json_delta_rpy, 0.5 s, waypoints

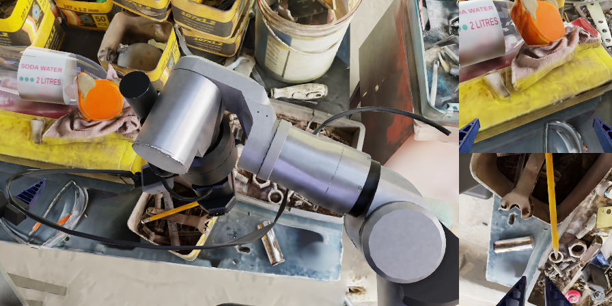R 338 43 193, -6 -10 -99, 97 23 -8, 19. L 344 406 174, 75 -33 -58, -41 -91 -1, 103. Camera 130 13 949, 34 4 -94, 12 -99 0

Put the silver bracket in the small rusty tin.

{"right": {"position": {"x": -0.5, "y": -55.9, "z": 5.3}, "rotation": {"roll": 0.0, "pitch": 0.1, "yaw": -4.6}, "grip": 0.19}}
